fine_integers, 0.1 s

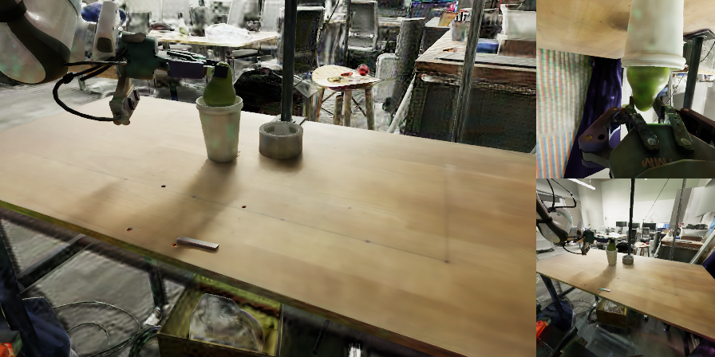R 643 17 177, 59 -79 -18, 80 60 -3, 35. Camera 63 -376 315, 79 40 -46, 46 -89 1
64339,1662,17734,7859,16245,-6887,3485

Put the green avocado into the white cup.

64574,1835,15817,7966,16062,-6732,0
